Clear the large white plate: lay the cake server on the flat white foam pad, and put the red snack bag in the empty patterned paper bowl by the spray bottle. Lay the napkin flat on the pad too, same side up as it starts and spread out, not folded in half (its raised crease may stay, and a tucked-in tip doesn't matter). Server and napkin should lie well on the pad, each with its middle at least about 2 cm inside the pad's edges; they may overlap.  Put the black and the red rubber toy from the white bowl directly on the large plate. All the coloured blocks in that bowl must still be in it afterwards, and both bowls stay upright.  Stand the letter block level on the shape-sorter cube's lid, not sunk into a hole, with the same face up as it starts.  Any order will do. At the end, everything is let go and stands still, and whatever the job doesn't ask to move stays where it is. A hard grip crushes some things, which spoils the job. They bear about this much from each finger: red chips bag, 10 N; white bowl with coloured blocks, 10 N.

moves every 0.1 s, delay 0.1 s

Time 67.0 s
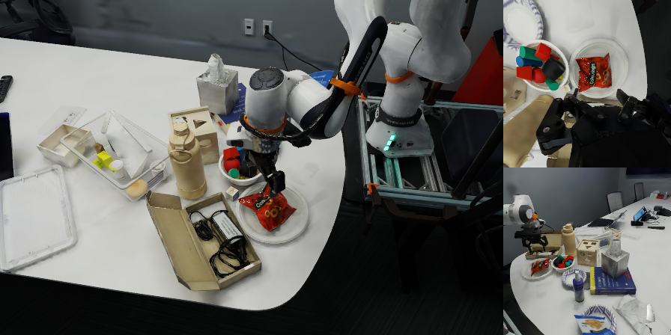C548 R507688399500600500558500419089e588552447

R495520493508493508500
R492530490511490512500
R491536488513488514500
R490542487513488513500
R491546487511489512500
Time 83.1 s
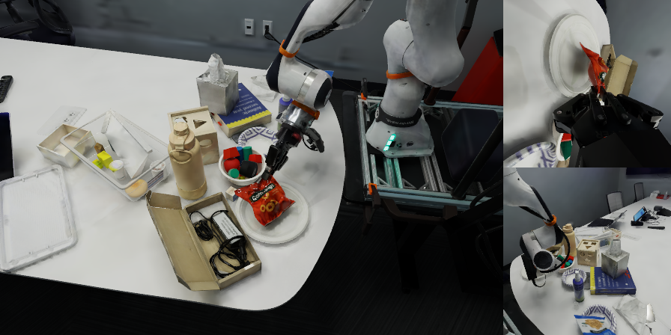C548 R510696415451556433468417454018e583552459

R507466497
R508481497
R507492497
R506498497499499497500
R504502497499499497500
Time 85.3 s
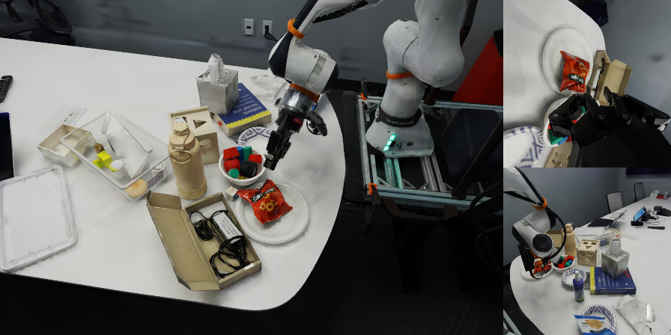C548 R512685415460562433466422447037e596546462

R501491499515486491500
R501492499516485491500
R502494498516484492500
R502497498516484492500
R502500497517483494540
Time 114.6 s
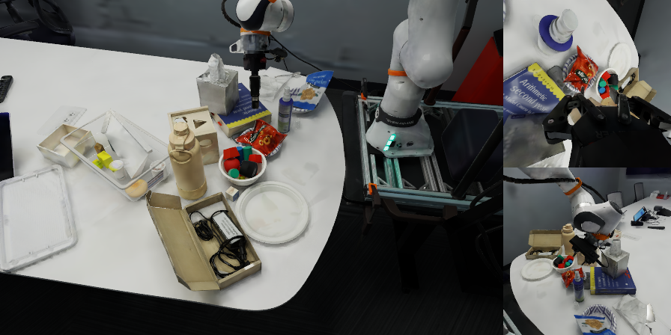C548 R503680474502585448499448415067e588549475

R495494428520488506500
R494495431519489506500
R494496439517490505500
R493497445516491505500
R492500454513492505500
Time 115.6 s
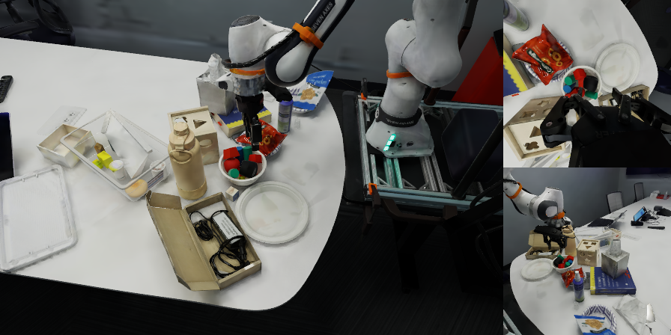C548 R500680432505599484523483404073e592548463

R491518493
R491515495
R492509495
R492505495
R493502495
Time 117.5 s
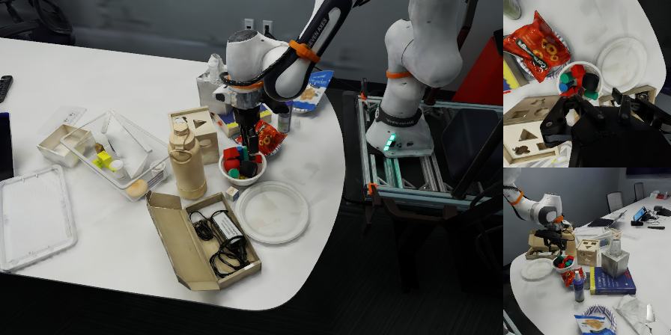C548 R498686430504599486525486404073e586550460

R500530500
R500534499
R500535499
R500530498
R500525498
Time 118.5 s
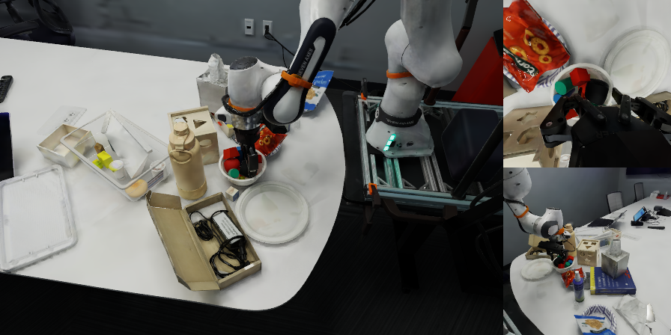C548 R498704430504599488524488404073e575556457

R499503499
hold
hold
R499500499497498500460
R499500500498499500460
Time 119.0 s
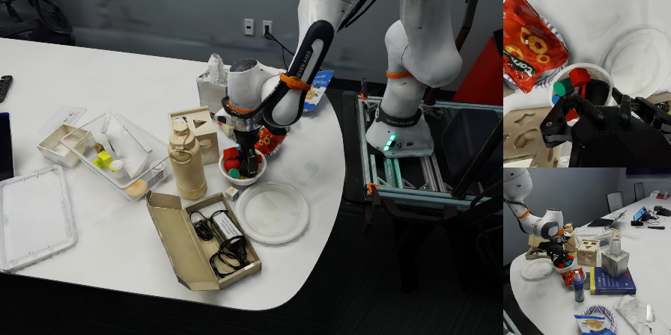C548 R498705430504599487524487404071e574557457

R499500501499499500460
R500500500500499500460
R500500500500500500460
R501500499500500500460
R501500499500500500460
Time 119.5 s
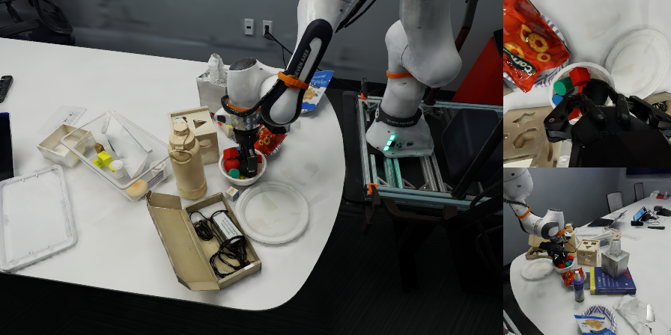C548 R497705430504599486525486404058e574557457

R501500500
R500500500
R500500500
hold
R500493499
R500486499
R500473497
R501459496
R503452495
R504450495
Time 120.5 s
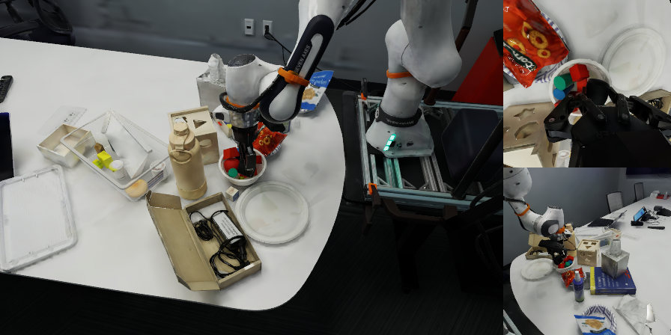C548 R496700428503599485526485405058e576556458

R506457497
R508464498
R508473500503502499490
R508479500503502498490
R508486502503502498490
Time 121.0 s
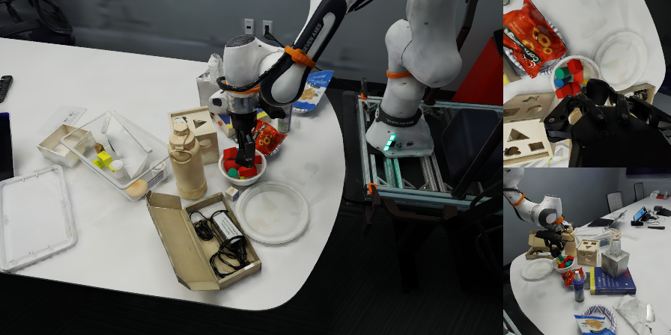C548 R495688426502599484527484405058e583551459

R507490502503501498490
R507492503503501499490
R506493503503502499490
R506493503503502499490
R506493503503502499490
R506493503
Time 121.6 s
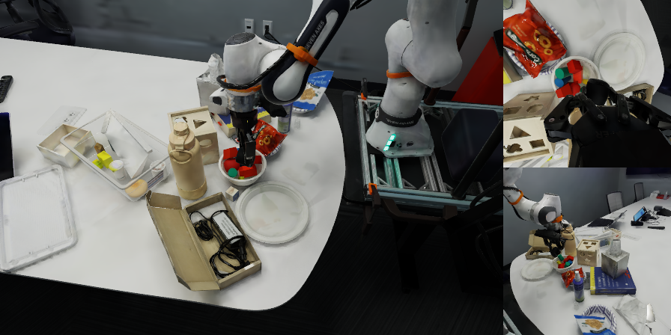C548 R496686426503599485526485405057e585551460

R505495503
R504497503
R503500503
R502501503
R501502501
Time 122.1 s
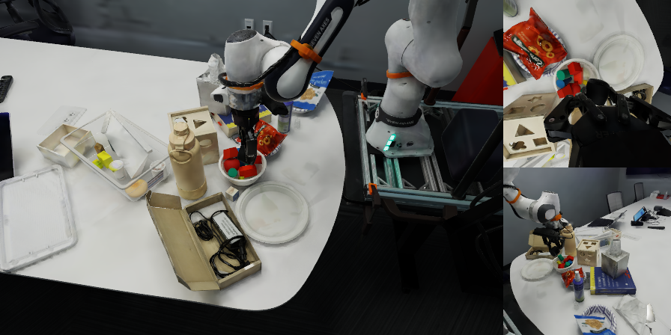C548 R497684426503599486525486404057e586550460

hold
hold
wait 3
R503502494500502500490
R506504488501505500490
R515509475502511500490
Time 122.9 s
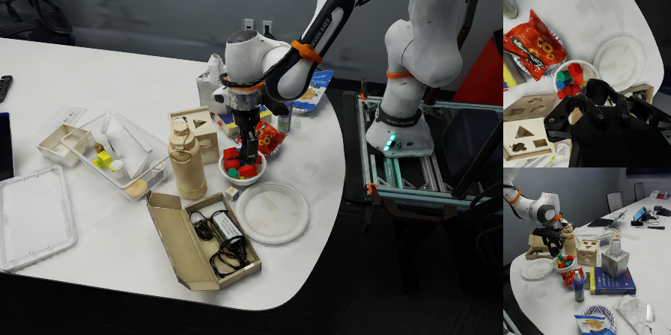C548 R498685426504599487524486404057e587550459

R522513464504516500490
R532518449505523501490
R539521439506527501490
R540522438506528501490
R537522441505527501490
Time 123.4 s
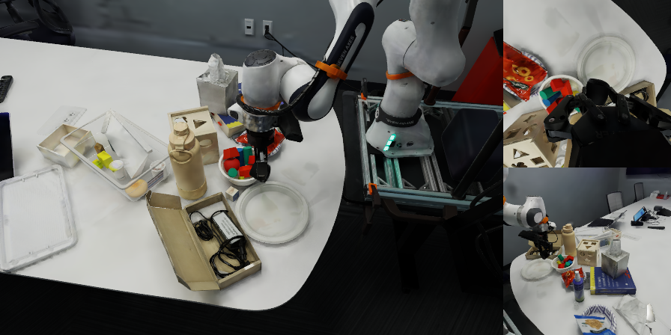C548 R508689411502600493500493400057e588550455

R530525450504525501490
R523527457504522500490
R516532468503517500490
R510535474502514500490
R502536481501510500490
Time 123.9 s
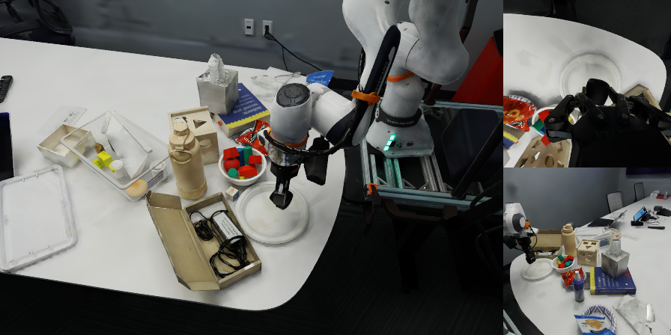C548 R522696394500600499473499404057e588552448

R498535486501507500490
R494531490500504500490
R493527492
R493523493
R493519494
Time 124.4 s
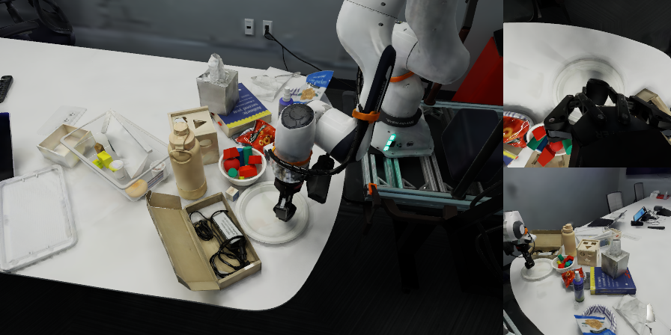C548 R524706391500600500466500406057e583556443

R494514494
R494511494
R494508495
R494507495
R494507495
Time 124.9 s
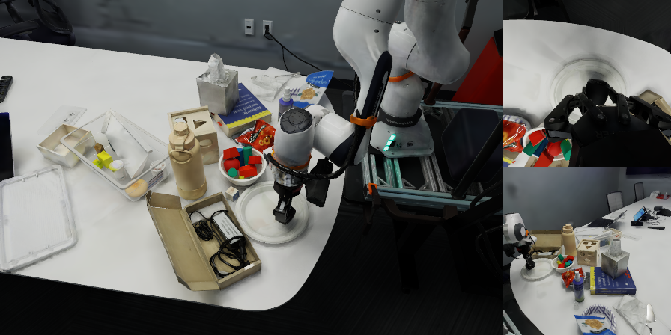C548 R523708390500600500466500406057e581557441

R495507495
R496507496
R497506497
R498503498
hold
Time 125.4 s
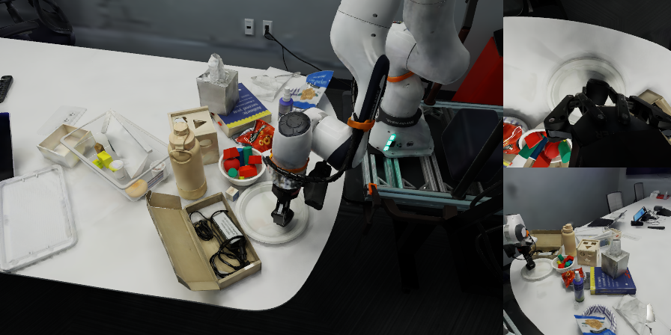C548 R522710389500600499466499406057e579559440

hold
R500498501
R501498501
R501498501
R501498501
R501498501
R501498501
R501498501
R501498501
R501498501
R501498501
R501498501
R501499501
R502499502
R502499502
R502500502
R502500502
hold
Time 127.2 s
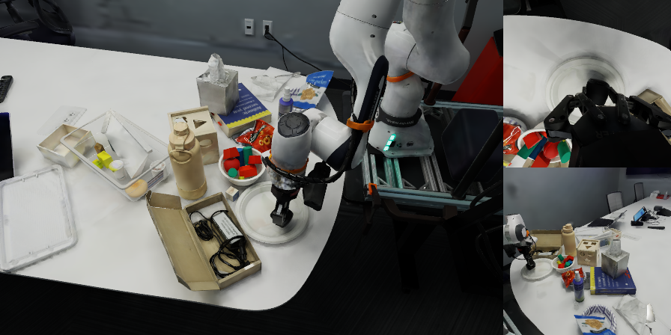C548 R522710389499600499466499406057e579559440

hold
R500500500501500500522
R500500500501500500522
R500500500500501500522
R500500499500501500513
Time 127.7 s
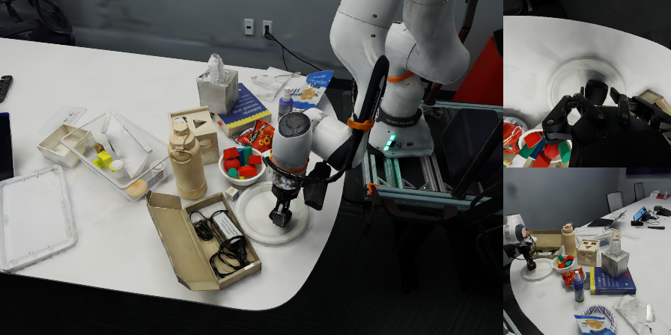C548 R522710389499600500466499406069e579559440

R500500499500500500505
hold
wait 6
R499492500
R499484500
R494467507501503501482
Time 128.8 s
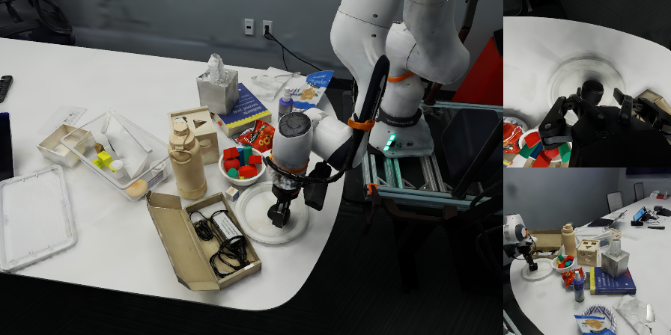C548 R522709389499600500466499406078e580558441

R490452513502505502482
R476451532505512507485
R465456549507517511495
R458466561509521513500
R457474566510523514500
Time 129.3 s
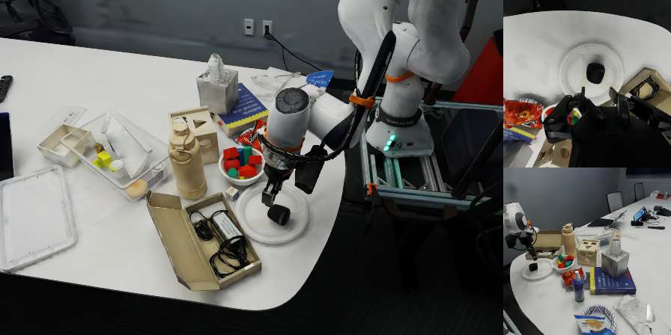C548 R513694398492600506455501411060e587552447

R460480562509523513500
R463482556508522512500
R468487547507519510500
R469490540507516509500
R473497531506513508500
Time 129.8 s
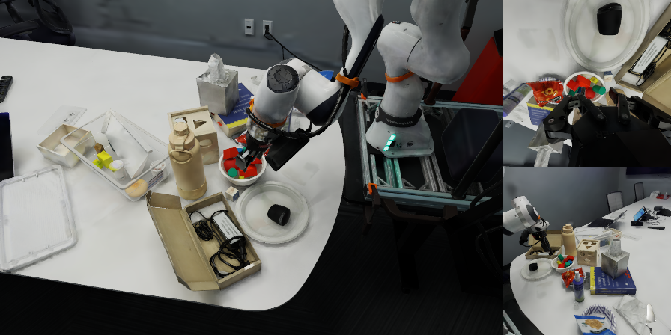C548 R498686422480596521431501427060e589550453

R475503526505510506500
R480510518503507504500
R483516513502504502500
R486518507
R487519503
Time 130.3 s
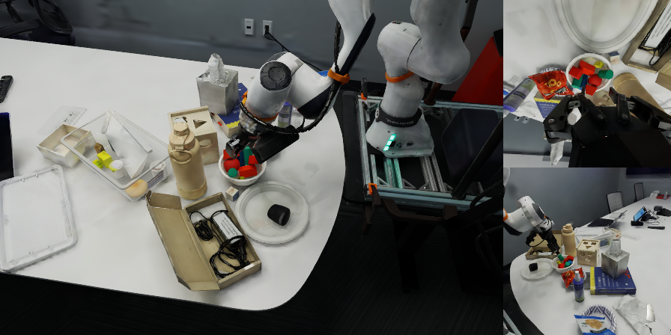C548 R492686431476593528423500436060e588551453

R488516500
R489512498
R490510498
R491508498
R491508498
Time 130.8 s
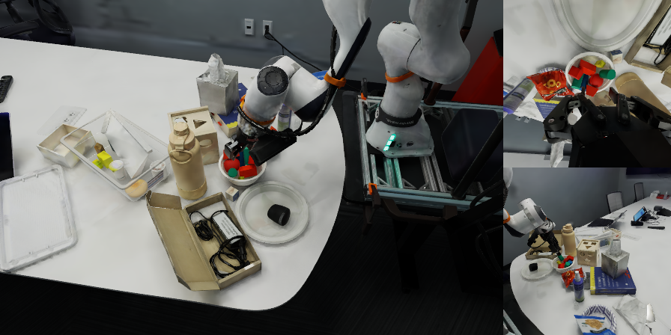C548 R491688432477593529423501436060e585552452

R491508498
R492508498
R495506498
R498504497
R500501497
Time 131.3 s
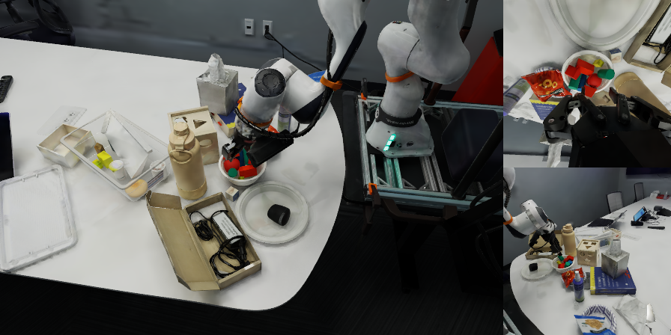C548 R489690432476593528423500436060e584553451

R501499498
R501498500
R501498501
R501498501
R502498501
R502498500
R502498500
R502498500
R502498501
R502498501
R502498501
R502498501
R502499501
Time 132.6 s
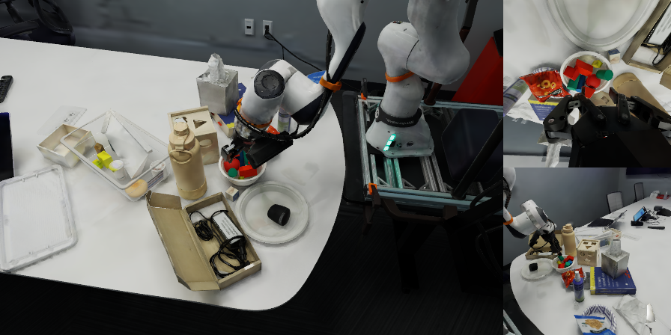C548 R488690431476593528424499436060e583553451

R502500501
R502500501
R502500501
R502500501
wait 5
R498506501501501500500
R497511503501502500500
R495521505500503501500
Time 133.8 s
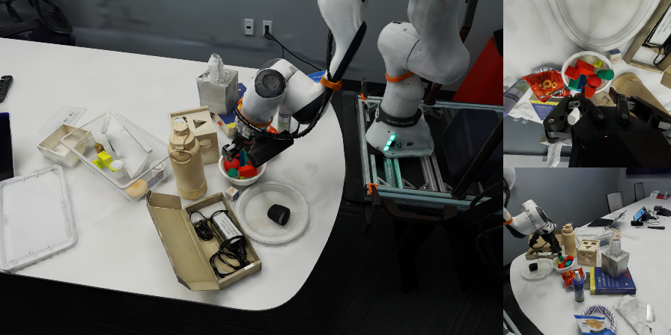C548 R489690432476593528423500436060e583553451

R492531507500504500500
R490537508500503500500
R486539507
R484535506
R483531504
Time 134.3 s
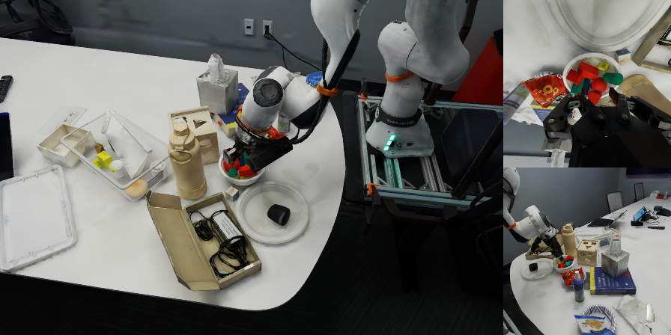C548 R490698435478593530421501439060e579556449

R483526503
R484523502
R485519502
R486517501
R487514500
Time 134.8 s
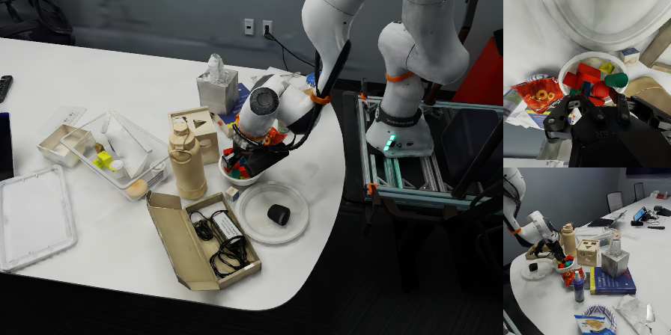C548 R488704437478593530421502439060e575559447

R487511499
R488509499
R489509499
R489508499499500502460
R489508499499500502460
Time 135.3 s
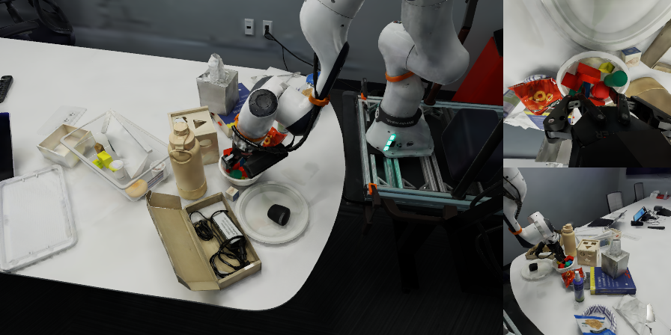C548 R488705437478593530421501439059e574560446

R491508500500500501460
R496509502501501500460
R500510503501501499460
R501510503501501499461
R501510503501500499461
